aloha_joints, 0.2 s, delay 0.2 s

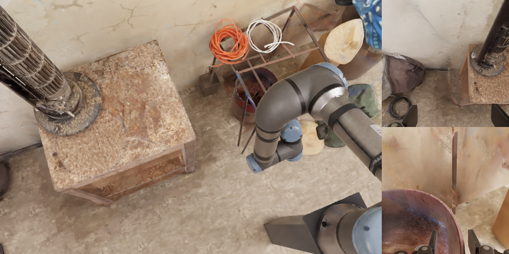R joints -87 -207 -77 63 69 19, 555 -558 -394, 73 -32 -60, -42 -91 -4, 40. L joints -44 -53 -111 -85 71 42, 370 424 511, 47 1 -88, 0 -100 -1, 88. Camera 166 -10 1050, 24 -10 -97, -38 -93 0
[-0.765, -0.923, -1.937, -1.492, 1.237, 0.738, 1.00, -1.514, -3.609, -1.343, 1.103, 1.205, 0.338, 0.46]

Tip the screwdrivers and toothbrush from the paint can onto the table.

[-0.765, -0.923, -1.937, -1.492, 1.237, 0.738, 1.00, -1.516, -3.619, -1.323, 1.094, 1.207, 0.335, 0.00]
